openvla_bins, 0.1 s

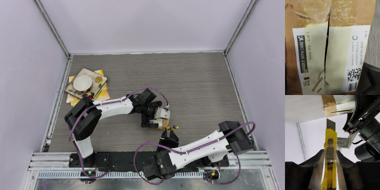R 117 170 795, 5 -33 94, -97 -25 -3, 24. L 58 134 977, 59 45 67, -19 88 -43, 87. Camera 956, -3 -51 -86

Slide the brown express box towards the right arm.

128 128 128 128 128 128 0 128 128 128 125 138 123 255
